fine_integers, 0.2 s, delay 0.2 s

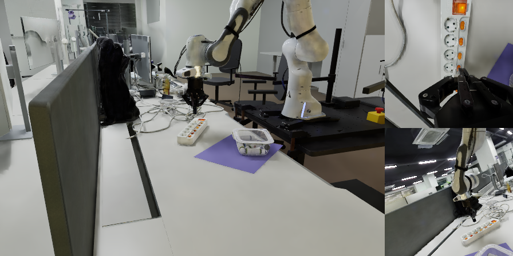R 540 -48 123, 1 1 -100, -84 54 0, 0. Camera 936 1213 483, -27 -91 -32, -96 29 -1
53985,-4825,12310,-15021,27435,54,1

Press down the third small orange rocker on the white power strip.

53137,-4836,13089,-15015,27611,18,14
